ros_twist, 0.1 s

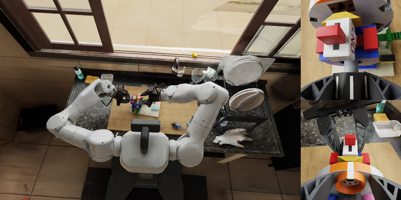R 390 58 154, 11 86 -50, 99 -13 0, 43. L 400 155 113, 15 -52 -84, -96 11 -24, 40. Camera -178 -25 1209, 47 2 -88, 6 -100 1

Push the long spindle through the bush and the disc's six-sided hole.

right_twist: {linear: {x: -0.006, y: -0.045, z: -0.033}, angular: {x: 0.00, y: 0.00, z: 0.00}}
right_gripper: {position: 0.050}
left_twist: {linear: {x: -0.002, y: 0.007, z: 0.001}, angular: {x: 0.00, y: 0.00, z: 0.00}}
left_gripper: {position: 0.055}
